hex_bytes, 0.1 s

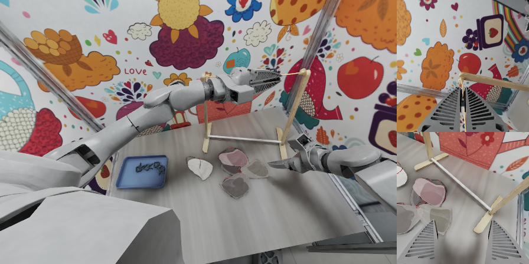R 274 677 337, -20 83 53, 83 -14 53, 119. L 215 360 467, 94 17 31, -6 94 -33, 9. Base. Head 15 54. Camera 819, -11 80 59, 99 14 0

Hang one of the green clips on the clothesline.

8008008008008008000288018077FF800800800CF8800800800800800
